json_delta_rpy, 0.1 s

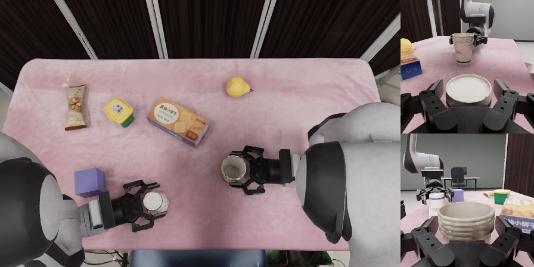R 401 -100 81, 5 100 -1, 100 -5 -2, 85. L 310 112 65, 32 -92 -21, -95 -32 -1, 74. Camera 212 -18 839, 37 2 -93, 2 -100 -1

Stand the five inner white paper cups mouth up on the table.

{"right": {"position": {"x": 0.2, "y": -0.9, "z": 4.2}}, "left": {"position": {"x": -1.5, "y": 3.0, "z": 2.4}, "grip": 1.00}}
